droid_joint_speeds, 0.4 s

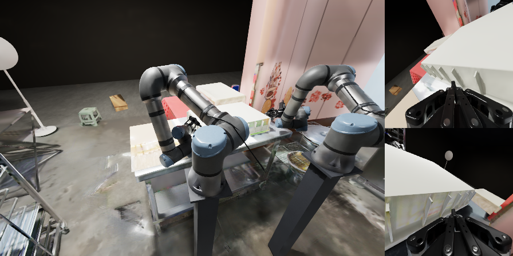R joints -106 -160 -95 36 149 -62, 666 -395 79, 62 71 -33, 77 -48 42, 0. L joints -57 -157 -134 64 36 71, 551 243 80, 78 -46 -43, -62 -64 -45, 0. Camera -411 431 671, 84 -15 -51, -18 -98 0

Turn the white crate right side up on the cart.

[0.00, 0.00, 0.00, 0.00, 0.00, 0.00, 1.00, 0.00, -0.01, 0.00, 0.00, 0.00, 0.00, 1.00]
